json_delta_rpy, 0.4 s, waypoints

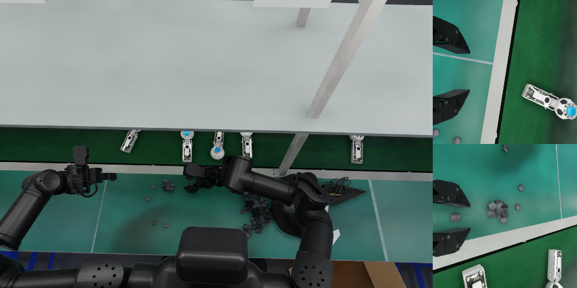R 395 127 35, 5 58 -82, 100 -9 0, 38. L 377 474 103, 25 5 -97, 17 -98 0, 66. Camera 38 -19 1224, 42 2 -91, 5 -100 0

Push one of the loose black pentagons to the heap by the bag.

{"right": {"position": {"x": -0.8, "y": -0.4, "z": -11.6}, "rotation": {"roll": 0.1, "pitch": 0.1, "yaw": 0.2}, "grip": 0.30}, "left": {"position": {"x": -0.1, "y": 0.0, "z": 0.0}, "rotation": {"roll": 0.0, "pitch": -0.1, "yaw": 0.0}}}
